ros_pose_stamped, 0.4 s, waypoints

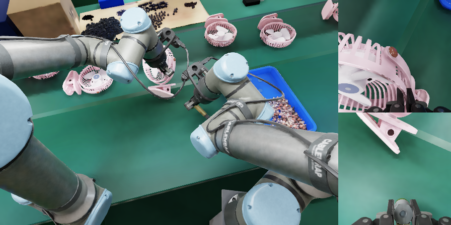R 367 -102 115, 28 31 -91, 74 -67 0, 24. L 472 10 155, 27 -19 -94, -68 -73 -5, 7. Camera -90 -110 776, 52 12 -85, 12 -99 -6
right_pose: {position: {x: 0.3673, y: -0.1020, z: 0.1149}, orientation: {x: -0.894, y: -0.394, z: -0.197, w: 0.085}}
right_gripper: {position: 0.0240}
left_pose: {position: {x: 0.4724, y: 0.0100, z: 0.1550}, orientation: {x: 0.916, y: -0.363, z: 0.165, w: 0.039}}
left_gripper: {position: 0.0067}

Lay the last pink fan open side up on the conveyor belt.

right_pose: {position: {x: 0.3624, y: -0.1009, z: 0.0518}, orientation: {x: -0.904, y: -0.375, z: -0.189, w: 0.079}}
right_gripper: {position: 0.0000}
left_pose: {position: {x: 0.5045, y: 0.0494, z: 0.1389}, orientation: {x: 0.826, y: -0.555, z: 0.002, w: -0.092}}
left_gripper: {position: 0.0000}
